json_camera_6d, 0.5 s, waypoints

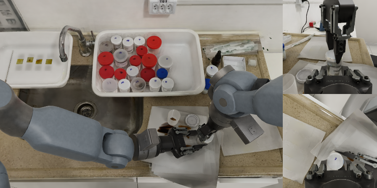R 201 128 794, 0 44 90, -84 48 -23, 42. L 198 146 828, 90 -1 44, 22 88 -42, 36. Camera 836, 0 -43 -90
{"right": {"position": [0.201, 0.128, 0.794], "rotation": [0.535, 0.759, -0.371, -0.845, 0.483, -0.232], "gripper": 0.042}, "left": {"position": [0.198, 0.146, 0.828], "rotation": [0.379, -0.473, -0.796, 0.218, 0.881, -0.420], "gripper": 0.036}}

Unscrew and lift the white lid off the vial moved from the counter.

{"right": {"position": [0.201, 0.120, 0.779], "rotation": [0.540, 0.759, -0.365, -0.842, 0.488, -0.231], "gripper": 0.029}, "left": {"position": [0.198, 0.146, 0.828], "rotation": [0.379, -0.473, -0.796, 0.218, 0.881, -0.420], "gripper": 0.000}}
